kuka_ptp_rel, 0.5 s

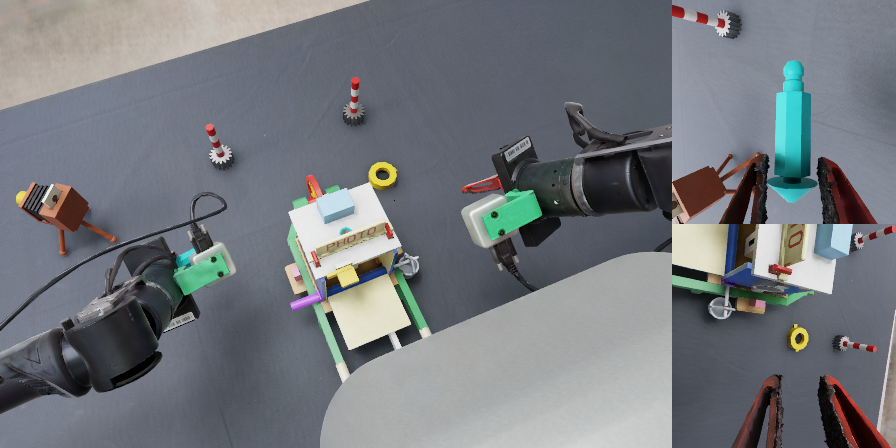R joints 50 122 -23 -27 -75 3, 338 -182 279, 49 33 -81, 84 9 54, 17. L joints -28 131 -45 50 79 -1, 445 197 172, 57 -14 -81, -82 -5 -57, 26. Camera 169 79 783, 37 -16 -91, -40 -92 0

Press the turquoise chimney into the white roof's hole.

R: GRIP(18.0)
L: PTP_REL {A1 -7.87, A2 6.32, A3 3.74, A4 0.01, A5 3.03, A6 34.29}
L: GRIP(0.0)
